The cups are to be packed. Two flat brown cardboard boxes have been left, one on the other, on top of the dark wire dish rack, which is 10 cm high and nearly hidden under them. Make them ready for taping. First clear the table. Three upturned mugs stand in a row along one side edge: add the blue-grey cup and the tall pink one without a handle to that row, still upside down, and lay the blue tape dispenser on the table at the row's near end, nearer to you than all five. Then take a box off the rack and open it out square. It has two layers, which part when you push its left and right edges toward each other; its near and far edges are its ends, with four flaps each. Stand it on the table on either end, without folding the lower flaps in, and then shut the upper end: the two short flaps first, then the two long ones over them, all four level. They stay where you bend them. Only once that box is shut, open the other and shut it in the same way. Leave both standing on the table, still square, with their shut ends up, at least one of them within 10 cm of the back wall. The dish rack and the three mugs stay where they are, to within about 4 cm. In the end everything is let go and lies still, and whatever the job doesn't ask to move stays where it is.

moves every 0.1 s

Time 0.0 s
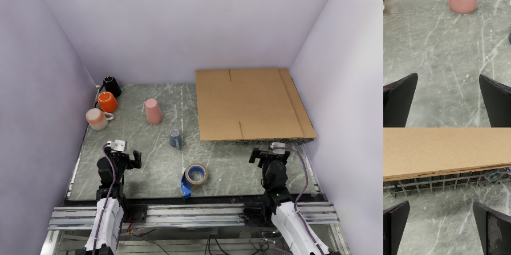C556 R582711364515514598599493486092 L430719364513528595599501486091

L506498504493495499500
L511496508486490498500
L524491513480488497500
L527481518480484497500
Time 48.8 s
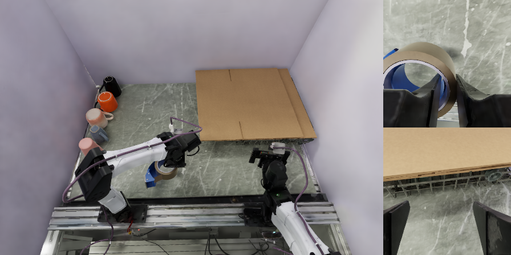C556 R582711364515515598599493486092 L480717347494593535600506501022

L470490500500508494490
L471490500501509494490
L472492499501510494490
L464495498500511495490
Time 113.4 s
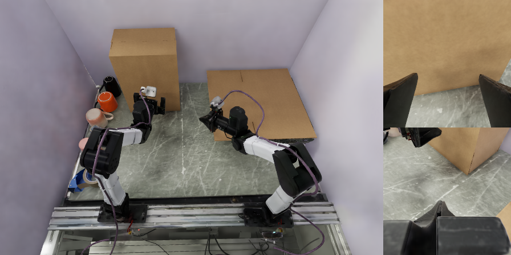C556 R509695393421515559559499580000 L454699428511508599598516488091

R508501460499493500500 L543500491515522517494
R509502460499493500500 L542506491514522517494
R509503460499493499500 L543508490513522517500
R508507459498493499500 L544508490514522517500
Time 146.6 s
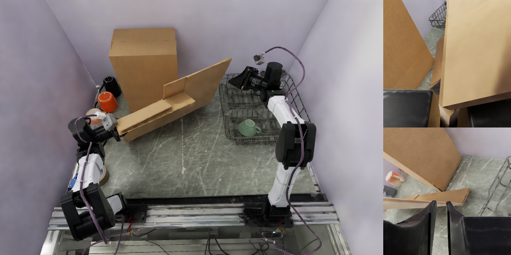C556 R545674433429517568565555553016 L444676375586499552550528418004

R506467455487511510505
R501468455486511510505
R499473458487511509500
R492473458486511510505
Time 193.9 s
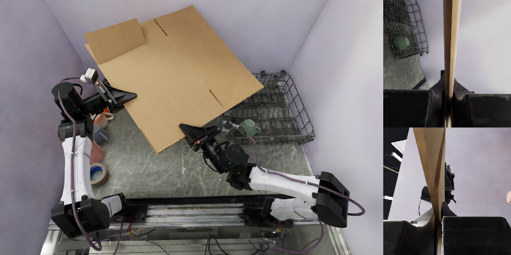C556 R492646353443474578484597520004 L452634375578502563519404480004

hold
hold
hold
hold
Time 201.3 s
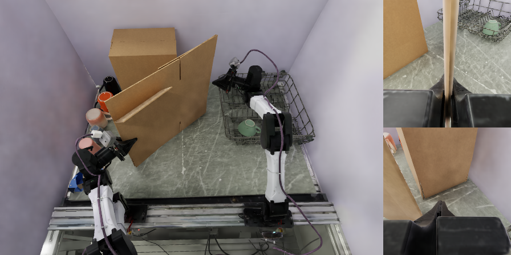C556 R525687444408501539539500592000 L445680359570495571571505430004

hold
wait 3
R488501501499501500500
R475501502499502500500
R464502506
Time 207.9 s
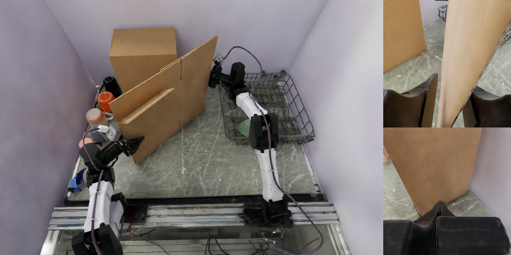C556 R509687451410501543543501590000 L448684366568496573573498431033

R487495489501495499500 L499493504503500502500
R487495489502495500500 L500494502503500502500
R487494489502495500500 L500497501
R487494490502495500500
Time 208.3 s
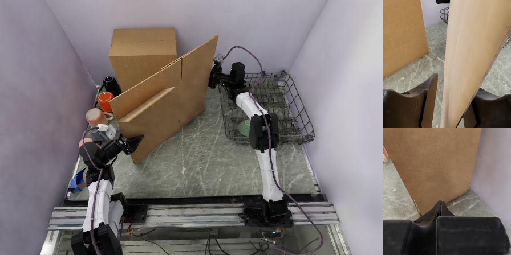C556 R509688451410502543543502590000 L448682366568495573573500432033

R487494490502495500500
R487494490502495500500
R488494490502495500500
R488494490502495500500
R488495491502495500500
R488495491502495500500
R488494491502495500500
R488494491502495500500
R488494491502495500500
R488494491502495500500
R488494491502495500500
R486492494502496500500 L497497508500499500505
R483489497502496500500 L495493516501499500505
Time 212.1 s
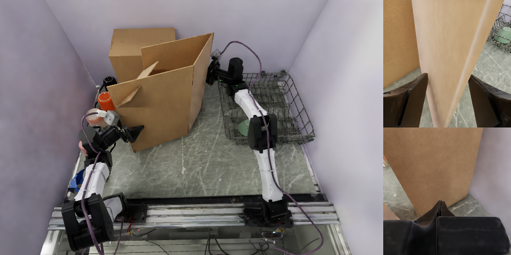C556 R504682451410503544544501590000 L444681379567497574574498433070

R498509521502512501500 L486504493501499500531
R513512531501516500500 L475500480502498500514
R526514539500518501500 L470497470503498500508
R533515540500517501500 L469502463502494500485
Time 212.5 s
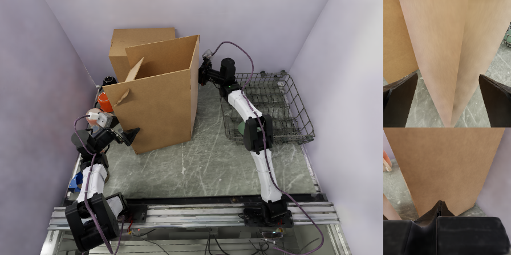C556 R496678449410500544544497590000 L436680377562496579579501438090

R535523539499515501500 L473509460499493499485
R535533537497514500500 L474513461498491498489
R535541535496513500500 L474516470497487497475
R534545534497512500500 L474521479497483496476
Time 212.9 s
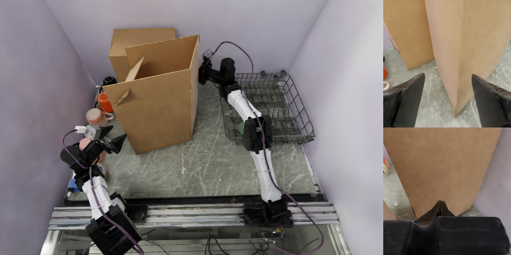C556 R496679450410499544544496590000 L425680368550495587587505451062

R533547532497510500500 L474524494496480495460
R532553531496508500500 L470525506497477495470
R533555530495508500500 L476519509497481496460
R533555531494510500500 L486517521498481497470
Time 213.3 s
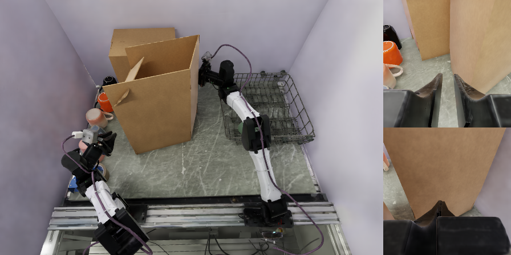C556 R495683451409498542542495591000 L419684368534495594594501467010

R534550531494512500500 L499514530499482498481
R534546531495513500500 L504513535499482499500
R530547528494511499500 L497508539501477500500
R526548525493509499500 L487498541505472502500
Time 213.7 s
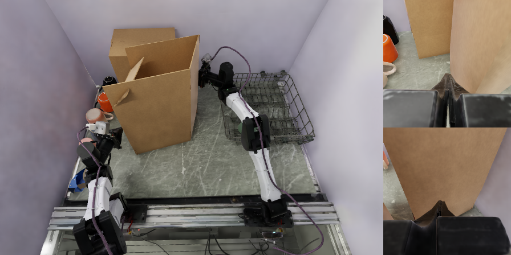C556 R495685451409498541541495591000 L426690379526501597597496474000

R524548524492508499500 L484486538509473504500
R521541512493500499500 L489479531511482504500
R519532500493493499500 L493472524513490503500
R521526492494489499500 L495469516513497502500
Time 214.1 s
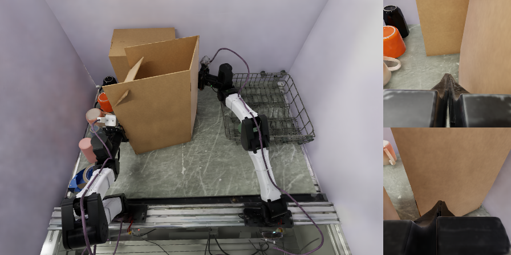C556 R493688447406499533533496594000 L426695388513505599599498487000

R524524489495487499500 L498473510512502501500
R527520491496489499500 L499474507511505501500
R530513494498491500500 L499475506511506501500
R534504490500497501500 L501476507511509501500
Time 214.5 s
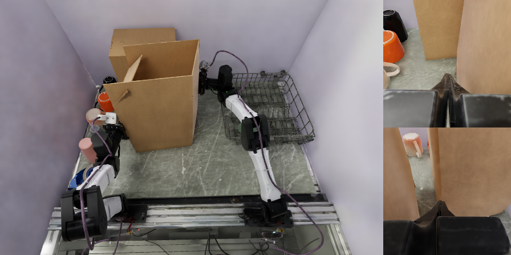C556 R492691438401500513513498599000 L426694391515504599599498485000

R537497484 L502478508511512501500
R538491478501506501500 L504479509511513501500
R537483479503509502500 L507480509510514501500
R534485493504510502500 L507478506510511501500
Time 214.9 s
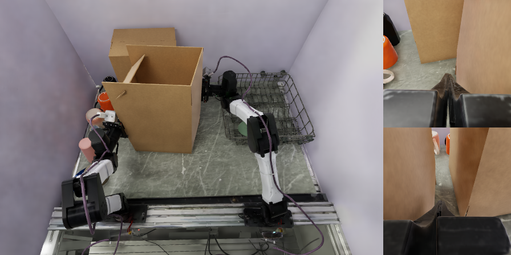C556 R495689423400501507507498600000 L427695394524504597597498476000

R533493495502515501500 L508479505510511500500
R532501495499519501500 L509481506510511500500
R530508488496523500500 L511484507509512500500
R526502491497524500500 L511484506508511500500
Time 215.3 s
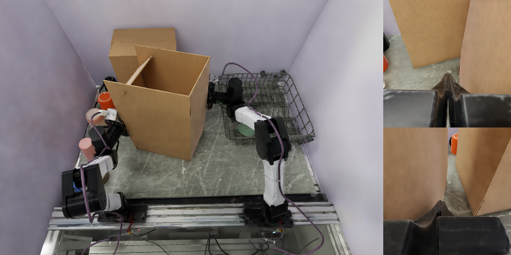C556 R499688413401501511511499599000 L429696396532503595595498468000

R521499502499522501500 L510482503508509500500
R519501508499521501500 L509480501509508500500
R520507513498521501500 L509481501509507500500
R522512513496521500500 L510483501508507500500
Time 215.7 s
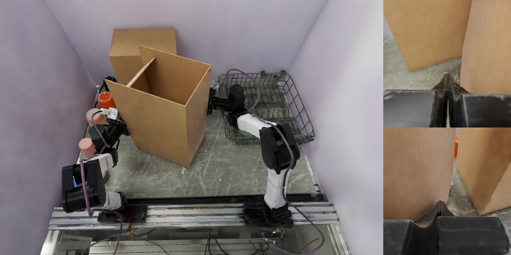C556 R499685404402500520520497598000 L431696398537502593593498463000

R520510514497519500500 L510483500508507500500
R520507518497517500500 L508483499507506500500
R520507520498516500500 L507483499508506500500
R520509521498517500500 L508483499507506499500
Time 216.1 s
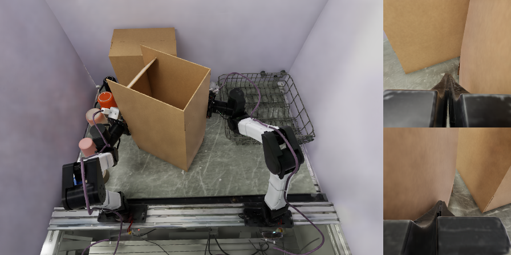C556 R499684401403501524524498597000 L433697398540502592592498460000

R520510519497517500500 L509483499507506499500
R519509518497517500500 L509483499507506499500
R519508517498516500500 L509483499507506499500
R520509520498515500500 L507484499507505499500
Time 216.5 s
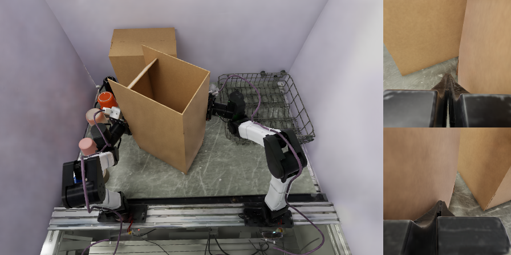C556 R498684398404501528528498596000 L435697398543502590590498457000

R520509524498515500500 L506483498507504499500
R520510526498514500500 L504483498507503499500
R520511527498514500500 L503483498507503499500
R521511527498513500500 L503483498507503499500
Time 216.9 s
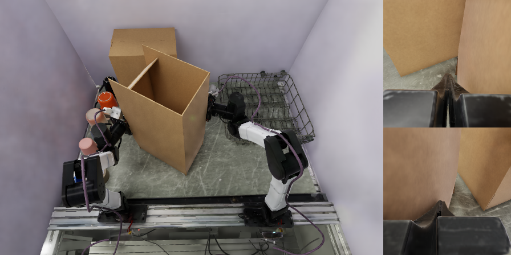C556 R498683397404501529529498596000 L435697398544502590590498457000

R521511526498513500500 L503483498507503499500
R520511525497512500500 L502484498506503500500
R517511521497510500500 L501487498505502500500
R513511517497508500500 L500491499504501500500
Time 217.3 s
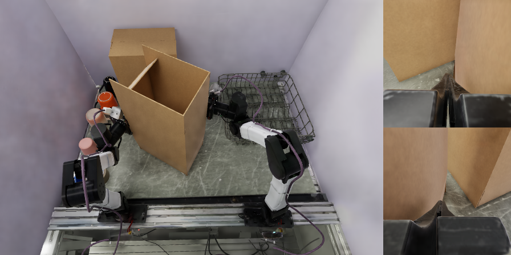C556 R502683402407500537537497593000 L436694398546498589589499454000

R506511510497504500500 L498492500503500500500
R500511504497501500500 L497495500
R498507500 L497498500
R499502498 L498499500
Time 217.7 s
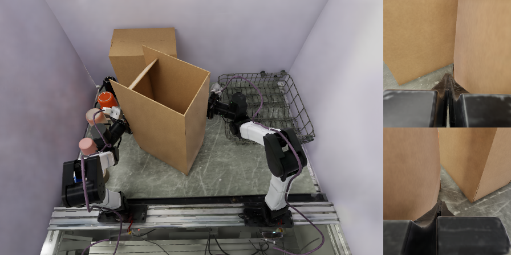C556 R503686404408501540540499592000 L437693398547496588588500453000

R499498498
R499498498
R499498498
R499498498
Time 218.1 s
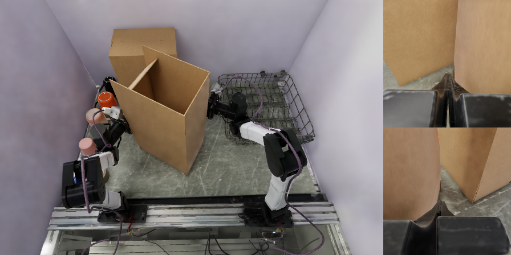C556 R503686404408501540540500592000 L437692398547496588588500453000

R499498498
R499498499
R499498499
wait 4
R512499490500498499500 L498501500499503500500
R524499481500496499500 L496501501498506500500
R534498472500494498500 L494501501498509501500
R531491476501494499500 L497504501497510500500
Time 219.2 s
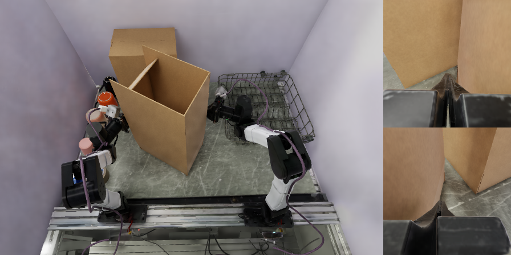C556 R510689400407503537537502593000 L433689399549494587587502451000

R531487475503494499500 L498510502495510500500
R530493473501494498500 L498513505494510499500
R536501469499495497500 L495511507494509500500
R530501476499497497500 L496511506495507500500
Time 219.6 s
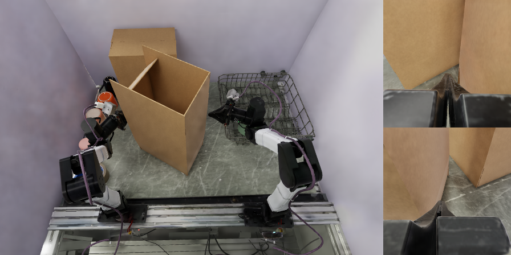C556 R520686393406503534534501594000 L431689401555496584584502445000

R522499469499496497500 L503510509495508500500
R514500462499495497500 L510511513495509500500
R513503454498494497500 L512511518494509500500
R503502453498494496500 L514510519495509500500
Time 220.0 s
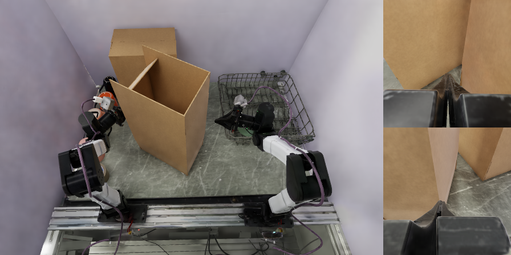C556 R525685383405505531531500595000 L430688405559497581581501441000

R495502454498494496500 L519510518495510500500
R486505455497494496500 L521511518495511501500
R480508453496494496500 L521511518495511501500
R478509454496494496500 L521511517495511501500
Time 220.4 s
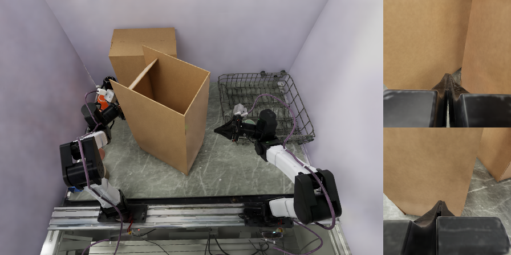C556 R522683369403507524524499597000 L434686412565498576576501435000

R478509456496495495500 L522512516495511501500
R486509470497497496500 L518514511495509500500
R486509471496498495500 L519514511495508500500
R486511469496498495500 L519513511495509500500
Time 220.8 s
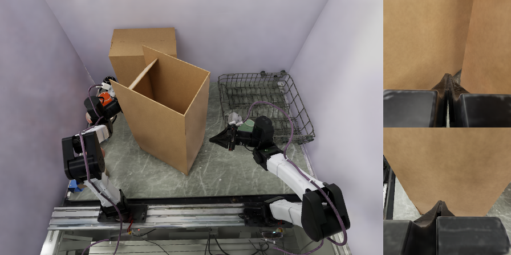C556 R517683358402509518518499598000 L438686417570499571571501430000

R481511461496497495500 L522511514495509501500
R486509470497498496500 L519511511496508501500
R487508472498499496500 L520513509495508500500
R486508472497499495500 L521515510495508500500
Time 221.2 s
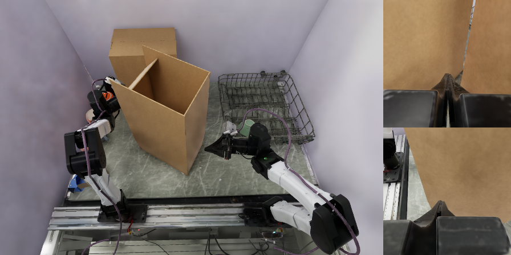C556 R512682348401510513513499599000 L441685420574499567567501426000

R482509463497497495500 L524514513495509500500
R486507472498498496500 L521514509496508500500
R483507477498498497500 L522514509496508500500
R478508481498498497500 L522514509496508500500
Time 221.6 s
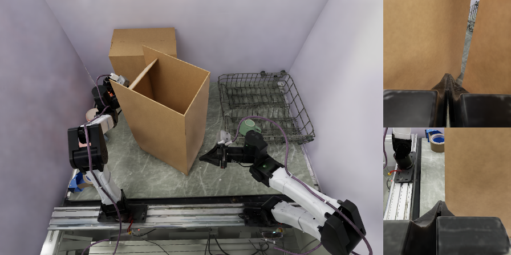C556 R506681336401511507507497600000 L446684425578499563563501422000

R471507476499496497500 L524513513496509500500
R464507485499495498500 L528512514496510500500
R463504498500496499500 L528513513496510500500
R464500509500497500500 L526513512496509500500
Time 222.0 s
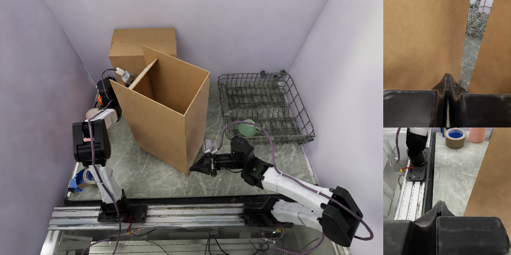C556 R496687329401517498498501600000 L452683430582499557557502418000

R473489510502499502500 L520515507495507500500
R480482513504499504500 L516516499495505500500
R485483515504500504500 L513516492496503501500
R488487514503500503500 L511515492496503501500
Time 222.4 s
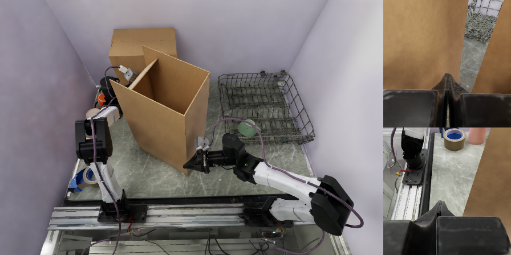C556 R491687332401517497497501600000 L454683432584499555555502416000

R490490514 L512515489496503501500
R492488513502500502500 L512516487496502500500
R491486514503500503500 L512515485496502500500
R493486512503500503500 L511512487497502500500
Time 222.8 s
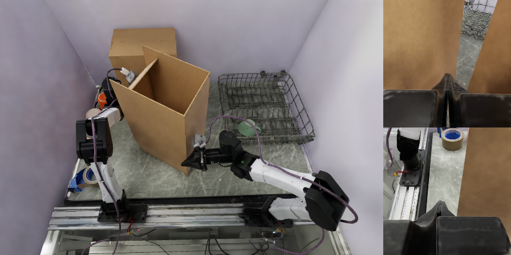C556 R489688335402517497497502600000 L456686430584501554554499416000

R493488511503500503500 L511504487
R493488512503500502500 L510500487
R493487512503500503500 L510500486
R493487512503500503500 L510501487
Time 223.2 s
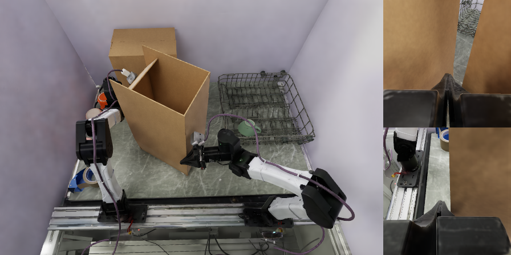C556 R488688336402517497497502600000 L456686428585501553553499415000

R494488511503499502500 L510502488
R495489510503500502500 L509503489
R495488510503500502500 L509503491
R497490508503501502500 L508502492
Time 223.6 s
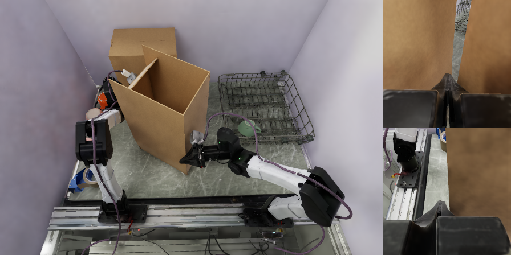C556 R488687337401517496496502600000 L457686427585501553553499415000

R497490508503501502500 L508502492
R497490508503501502500 L508502492
R497490508503501502500 L508502492
R497490507503501502500 L507501494
R498492505 L505501496
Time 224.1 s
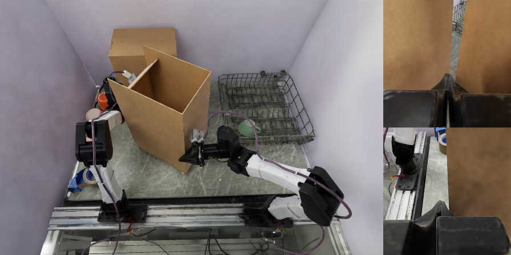C556 R487686338401516496497501600000 L458686426585501553553499415000

R499496503 L503502498
R499499502 L501502499
L501502499
L501502499
